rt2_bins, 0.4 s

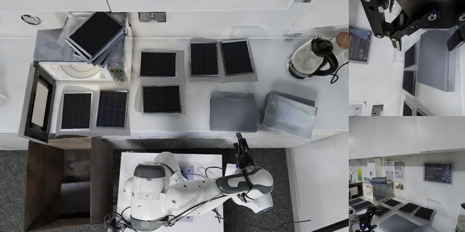R 200 -302 210, 90 20 -38, -37 -9 -92, 88. Camera -14 3 1410, 25 -1 -97, 3 -100 2

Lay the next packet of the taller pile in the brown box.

0 135 120 90 133 103 121 0
